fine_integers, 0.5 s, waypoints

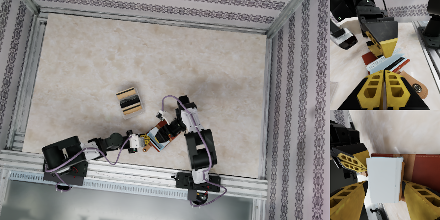R 184 -115 41, -45 63 -64, 50 -42 -76, 66. L 162 -56 52, 26 -89 -38, -96 -25 -8, 0. Camera 55 -150 1451, 18 2 -98, 11 -99 0
18395,-11502,4114,-21000,-8648,2426,6624,16233,-5578,5238,16959,-13829,12112,0

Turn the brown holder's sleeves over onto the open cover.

18000,-11779,3897,-21075,-8639,2782,6470,16564,-5976,4357,16881,-13831,12296,0
